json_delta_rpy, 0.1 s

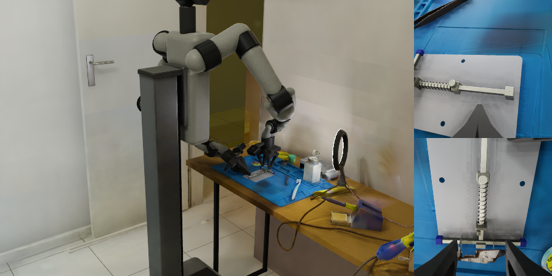R 372 -97 36, -2 0 -100, -6 100 0, 37. L 289 -73 14, 33 -79 -52, -94 -23 -25, 0. Base. Camera -979 -1384 837, 58 74 -34, 78 -62 0

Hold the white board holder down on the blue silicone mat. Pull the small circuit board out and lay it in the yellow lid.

{"right": {"position": {"x": 16.2, "y": 1.4, "z": 2.4}, "rotation": {"roll": 0.0, "pitch": 0.3, "yaw": -1.2}, "grip": 0.35}, "left": {"position": {"x": 0.1, "y": 0.5, "z": 0.0}}}
